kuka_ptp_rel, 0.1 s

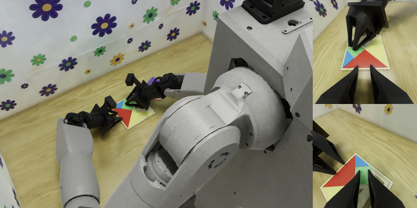R joints -7 -16 44 95 -20 -38 3, 498 121 22, 49 60 -63, 72 -69 -10, 19. L joints -2 40 -19 -91 4 -3 63, 460 192 17, 11 -82 -56, -99 -7 -8, 30. Camera -206 431 1068, 50 -31 -81, -53 -85 0

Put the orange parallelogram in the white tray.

R: PTP_REL {A1 -0.03, A2 -0.10, A3 0.12, A4 0.17, A5 0.07, A6 -0.27, A7 -0.01}
R: GRIP(23.9)
L: GRIP(30.6)
